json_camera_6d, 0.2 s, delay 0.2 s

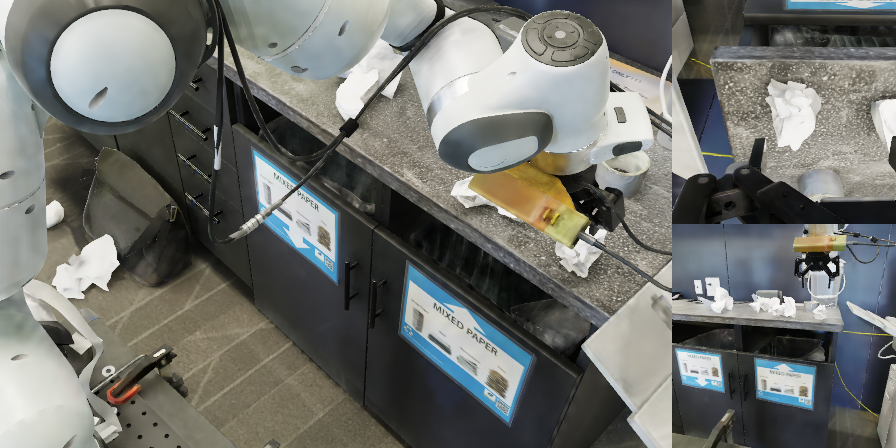R 304 -16 907, 29 45 85, -70 -51 51, 88. Camera 752, 0 -71 -70
{"arm": {"position": [0.304, -0.016, 0.907], "rotation": [-0.656, 0.737, -0.166, -0.697, -0.506, 0.508], "gripper": 0.088}}

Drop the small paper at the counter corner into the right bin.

{"arm": {"position": [0.338, -0.016, 0.919], "rotation": [-0.640, 0.755, -0.143, -0.701, -0.498, 0.510], "gripper": 0.088}}
